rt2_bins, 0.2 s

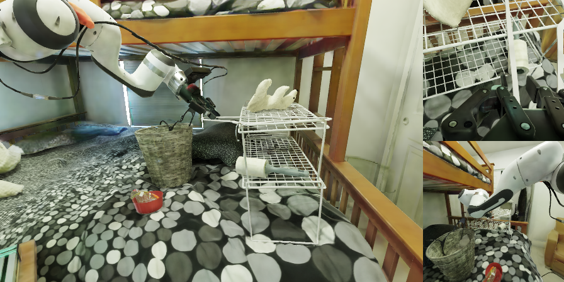R 727 178 349, 33 -72 -61, -90 -43 1, 34. Camera 219 -481 510, 57 77 -30, 80 -60 -1

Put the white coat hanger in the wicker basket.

0 129 124 125 128 128 128 156
